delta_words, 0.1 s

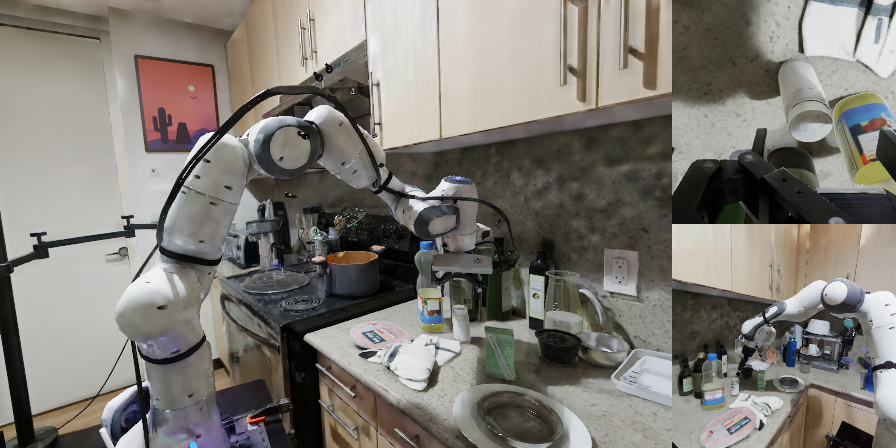R 325 320 905, 11 94 33, -93 -2 37, 80. Camera 411, -1 11 99, 100 6 0

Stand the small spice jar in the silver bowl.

R right 4 down 1 near 2 tipnear 1 tipright 1 close 1
